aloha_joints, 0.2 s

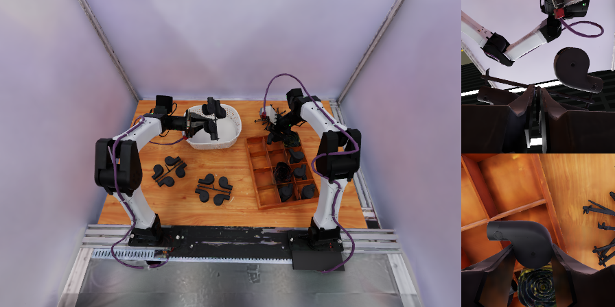R joints 9 122 102 -57 -31 -70, 437 -179 91, 11 54 -84, 99 -15 3, 40. L joints -4 107 76 -21 79 -111, 379 102 257, 4 -99 -15, 96 0 29, 4. Camera -110 -2 853, 51 3 -86, 2 -100 -2
[-0.077, 1.859, 1.328, -0.367, 1.376, -1.944, 0.04, 0.151, 2.122, 1.784, -1.003, -0.545, -1.215, 0.45]

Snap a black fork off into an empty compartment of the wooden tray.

[-0.077, 1.859, 1.328, -0.367, 1.376, -1.944, 0.00, 0.137, 2.162, 1.796, -1.025, -0.526, -1.225, 0.00]
